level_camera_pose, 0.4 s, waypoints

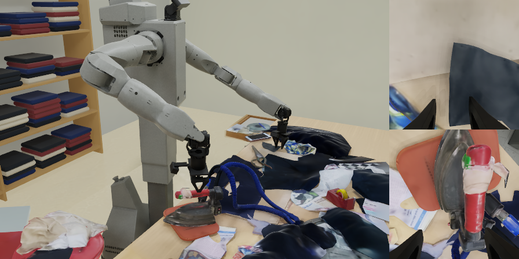R 11 682 1249, -2 98 20, -14 -20 97, 65. L 515 858 2045, -9 99 -11, -78 0 63, 34. Base. Camera 881, 0 34 94, 100 0 0
R503670562498598520486480597065 L629714761491599489422500563034 B500500500

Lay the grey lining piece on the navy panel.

R503670562497598520486480597065 L629716761491599490422500563000
